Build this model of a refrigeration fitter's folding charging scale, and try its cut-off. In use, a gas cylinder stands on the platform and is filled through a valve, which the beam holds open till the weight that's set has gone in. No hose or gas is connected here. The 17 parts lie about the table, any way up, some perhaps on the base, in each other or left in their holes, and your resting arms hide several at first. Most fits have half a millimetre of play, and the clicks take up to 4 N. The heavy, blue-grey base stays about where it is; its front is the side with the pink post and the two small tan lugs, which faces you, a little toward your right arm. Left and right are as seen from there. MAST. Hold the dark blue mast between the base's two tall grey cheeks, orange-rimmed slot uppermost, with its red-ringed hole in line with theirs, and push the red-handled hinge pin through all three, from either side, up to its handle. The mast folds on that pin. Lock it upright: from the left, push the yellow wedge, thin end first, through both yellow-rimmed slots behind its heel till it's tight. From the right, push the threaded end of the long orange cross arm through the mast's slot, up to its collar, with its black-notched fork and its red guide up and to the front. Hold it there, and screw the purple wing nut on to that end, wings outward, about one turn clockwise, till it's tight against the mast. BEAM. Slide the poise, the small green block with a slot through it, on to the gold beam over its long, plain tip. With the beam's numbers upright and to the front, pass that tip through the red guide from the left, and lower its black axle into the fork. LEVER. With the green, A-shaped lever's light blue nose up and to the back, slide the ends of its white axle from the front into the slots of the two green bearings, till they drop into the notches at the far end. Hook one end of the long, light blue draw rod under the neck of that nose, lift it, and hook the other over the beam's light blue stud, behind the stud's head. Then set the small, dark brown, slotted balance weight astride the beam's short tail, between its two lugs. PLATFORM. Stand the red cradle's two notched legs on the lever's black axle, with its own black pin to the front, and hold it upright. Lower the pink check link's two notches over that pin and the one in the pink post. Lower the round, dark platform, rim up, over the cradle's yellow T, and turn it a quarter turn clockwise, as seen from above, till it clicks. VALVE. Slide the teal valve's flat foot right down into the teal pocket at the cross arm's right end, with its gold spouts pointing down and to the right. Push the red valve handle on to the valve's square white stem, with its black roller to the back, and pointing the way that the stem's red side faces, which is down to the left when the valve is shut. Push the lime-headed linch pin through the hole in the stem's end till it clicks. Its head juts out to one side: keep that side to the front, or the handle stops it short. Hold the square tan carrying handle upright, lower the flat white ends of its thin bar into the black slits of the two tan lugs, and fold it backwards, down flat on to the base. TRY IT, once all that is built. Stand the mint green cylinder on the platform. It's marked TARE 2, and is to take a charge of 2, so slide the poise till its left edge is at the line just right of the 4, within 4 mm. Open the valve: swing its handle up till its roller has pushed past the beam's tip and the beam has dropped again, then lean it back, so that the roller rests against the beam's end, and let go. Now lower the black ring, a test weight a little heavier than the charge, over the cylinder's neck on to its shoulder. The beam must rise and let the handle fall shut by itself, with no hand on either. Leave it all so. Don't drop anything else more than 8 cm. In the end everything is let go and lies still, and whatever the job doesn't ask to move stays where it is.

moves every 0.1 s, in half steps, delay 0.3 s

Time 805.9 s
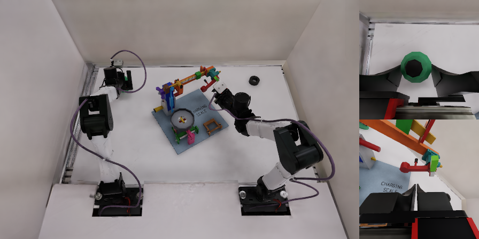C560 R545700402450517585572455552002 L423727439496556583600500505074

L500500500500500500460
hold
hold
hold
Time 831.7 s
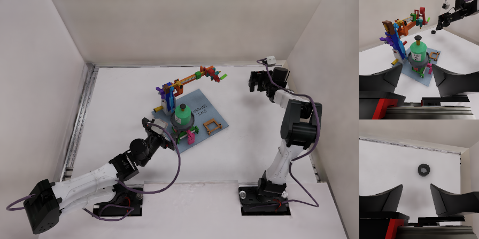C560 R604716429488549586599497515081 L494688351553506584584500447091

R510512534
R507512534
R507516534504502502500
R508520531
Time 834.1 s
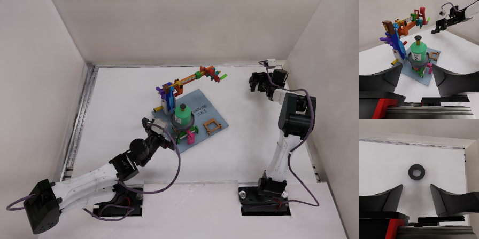C560 R610727437490550586599500511081 L494688351553506584584500447091

R495522527
R494522525
R495530521494500503500
R494528517493500501500
R494518517
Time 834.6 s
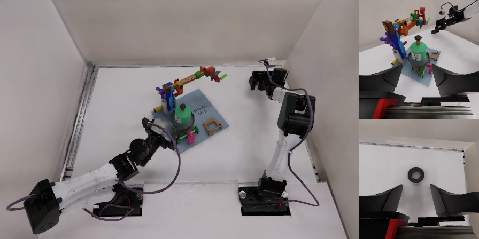C560 R610727441490548587599501511081 L494688351553506584584500447091

R492518515
R490522510493500501500
R488522508493500501500
R487526507493500501500
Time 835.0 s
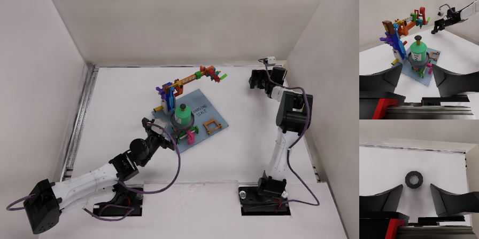C560 R611729444490548587599501511081 L494688351553506584584500447091

R486524505493500501500
R486522505493500501500
R487520507494500500500
R488520508493500498500
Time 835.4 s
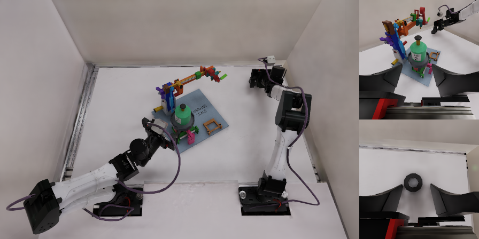C560 R611730447490548587599501510081 L494688351553506584584500447091

R490518504493500498500
R489518500493500498500
R489518494493500498500
R490516493493500498500
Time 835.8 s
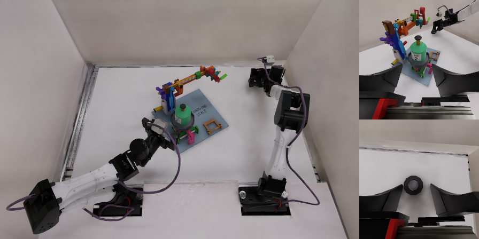C560 R611731449490548587599502511081 L494688351553506584584500447091

R490516493493500498500
R490516493493500498500
R490516493493500498500
R492514494
R499510496
R503506497
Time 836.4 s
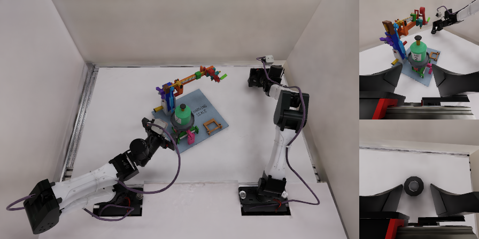C560 R610732449490549587599501511081 L494688351553506584584500447091

R504502499
hold
R503498500
R503498500
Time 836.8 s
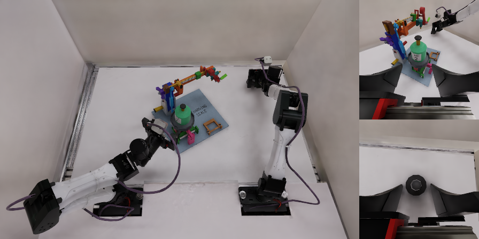C560 R609734448490551586599502511081 L494688351553506584584500447091

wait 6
R501498501500500500460
R501498501500500500460
R501498501500500500460
R500498500500500500460
R500498500500500500460
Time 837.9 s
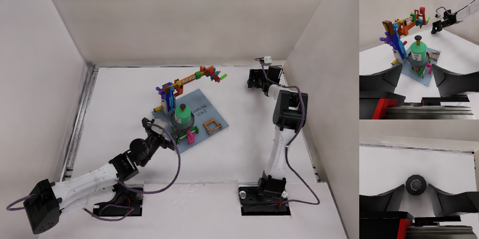C560 R609734448490551586599502511063 L494688351553506584584500447091

R500498500500500500460
hold
hold
hold
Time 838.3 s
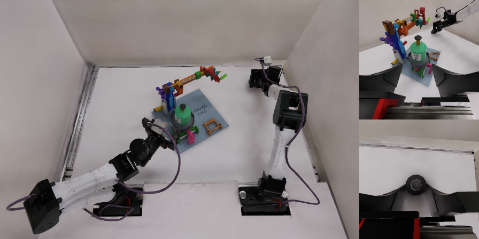C560 R609734448490551586599502511057 L494688351553506584584500447091

hold
R499480487497500500490
R495462474494500500490
R491430456
R488398437
R480370420499498501490
R474340420508494500490
R480350453518494499490
R473346448523480498490
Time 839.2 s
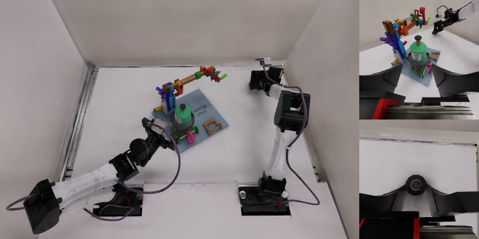C560 R608733441490558581599503510057 L494688351553506584584500447091

R464356438523468501490
R452370408516458502490
R445366395514456503490
R460382428518466502490
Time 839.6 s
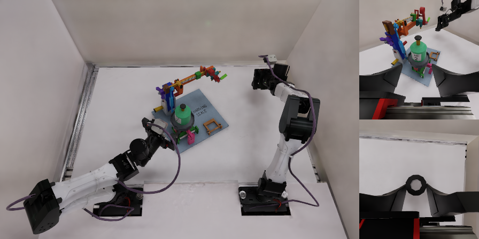C560 R605717429487559580599503515056 L494688351553506584584500447091

R461394438520468503490
R458412441517468503490
R454424428513468505490
R447420421510466505490
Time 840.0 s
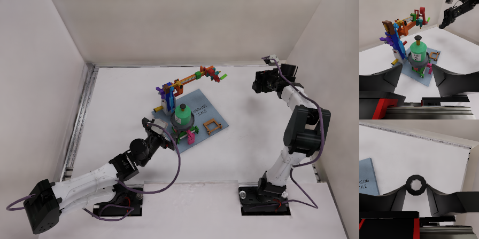C560 R600705417475558577596504528056 L494688351553506584584500447091

R443408422515464505490
R439404423515464505490
R426400416517458506490
R415396407514454506490
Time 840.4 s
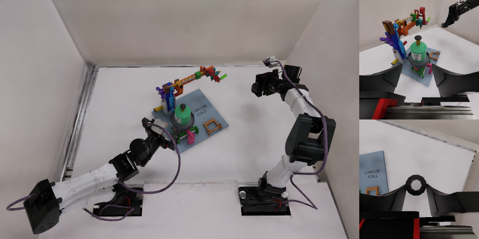C560 R595700408466559573592505539056 L494688351553506584584500447091

R411404408514454506490
R405408414513456507490
R409414427514458509490
R410416437514460509490
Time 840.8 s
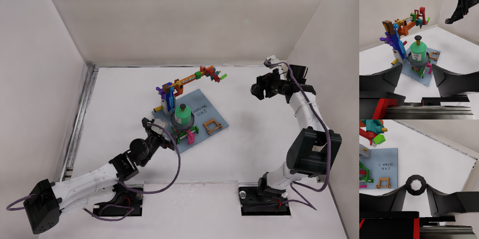C560 R588688395455557568585504553056 L494688351553506584584500447091

R410414442515462508490
R411414446515464508490
R404414448517464509490
R402414449515466508490
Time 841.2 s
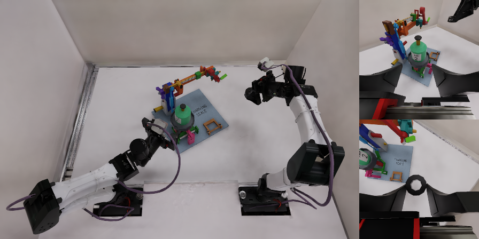C560 R579683387445558561577505564056 L494688351553506584584500447091

R412422456514470509490
R408428460512472510490
R409434465511474509490
R409438468510474510490
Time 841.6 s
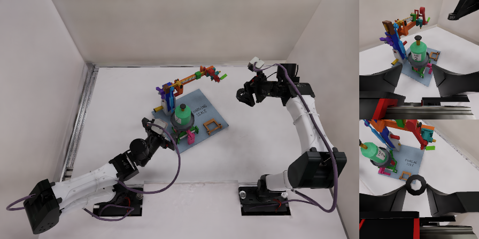C560 R565676380436557552565504576056 L494688351553506584584500447091

R406434470510476510490
R409438476510480510490
R407446480507480510490
R404452489507482510490
